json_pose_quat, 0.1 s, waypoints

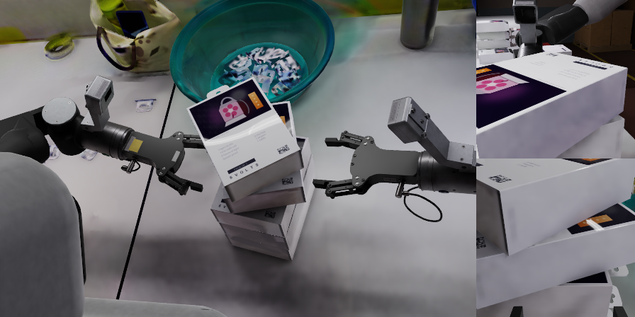R 409 -147 151, 20 96 -21, 98 -21 -1, 70. L 399 56 156, -20 -96 -20, -98 21 1, 70. Camera 1 -200 802, 52 25 -82, 13 -97 -21
{"right": {"position": [0.409, -0.147, 0.151], "rotation": [0.397, -0.607, -0.488, -0.485], "gripper": 0.070}, "left": {"position": [0.399, 0.056, 0.156], "rotation": [0.493, 0.491, -0.600, 0.395], "gripper": 0.070}}

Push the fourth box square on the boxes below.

{"right": {"position": [0.416, -0.134, 0.172], "rotation": [0.395, -0.605, -0.489, -0.489]}, "left": {"position": [0.398, 0.046, 0.172], "rotation": [0.487, 0.491, -0.606, 0.393]}}
